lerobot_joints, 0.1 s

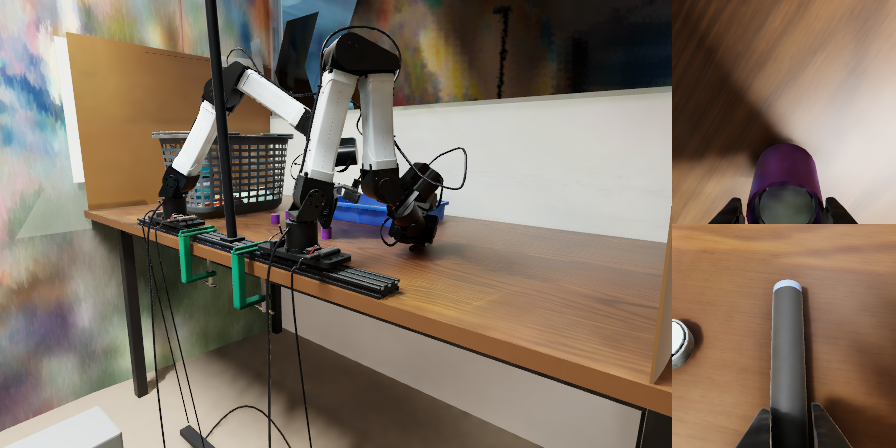R joints -31 105 19 43 -34 -24, 321 -333 13, 81 17 -56, 18 -98 -3, 14. L joints -58 122 88 -51 0 -1, 222 -109 44, 6 -9 -99, -85 -52 0, 28. Camera -519 -792 242, 74 64 -20, 66 -75 0
{"right_j1.pos": -31.0, "right_j2.pos": 104.7, "right_j3.pos": 18.5, "right_j4.pos": 42.9, "right_j5.pos": -34.2, "right_j6.pos": -24.2, "right_grip.pos": 14, "left_j1.pos": -58.4, "left_j2.pos": 121.8, "left_j3.pos": 88.4, "left_j4.pos": -50.5, "left_j5.pos": 0.2, "left_j6.pos": -0.6, "left_grip.pos": 28}

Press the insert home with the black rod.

{"right_j1.pos": -31.1, "right_j2.pos": 95.7, "right_j3.pos": 20.0, "right_j4.pos": 35.1, "right_j5.pos": -34.0, "right_j6.pos": -24.2, "right_grip.pos": 0, "left_j1.pos": -58.4, "left_j2.pos": 121.9, "left_j3.pos": 88.8, "left_j4.pos": -50.8, "left_j5.pos": 0.2, "left_j6.pos": -0.5, "left_grip.pos": 41}
